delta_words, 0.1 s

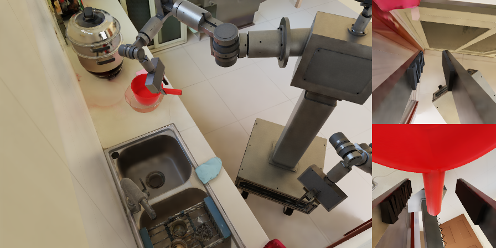R -115 1101 1060, 34 93 16, 16 -22 96, 58. L 487 1128 414, -36 91 -22, -54 -1 84, 24. Base. Camera 1228, 0 80 59, 100 0 0

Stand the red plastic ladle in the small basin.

R right 2 down 5 away 1 tipaway 0 open 1 L close 1 B500500500
